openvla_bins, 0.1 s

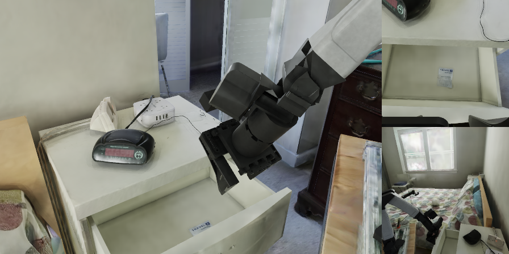R 89 104 582, -31 48 82, 82 -30 49, 70. Camera 617, 0 -87 -49

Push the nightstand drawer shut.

129 133 124 128 127 128 241
